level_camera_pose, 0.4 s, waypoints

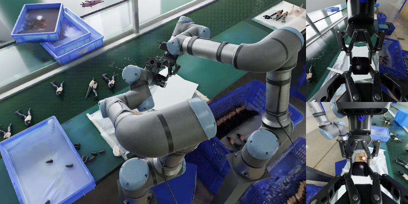R 44 854 912, -40 71 -58, -83 0 56, 58. L 32 867 894, 40 71 59, 83 0 -56, 60. Camera 1096, 0 76 65, 100 0 0
R511714478460571442417500556058 L508717474540571559583500444060

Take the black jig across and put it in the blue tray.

R512711479460571442418500557080 L508717474541570558582500443020
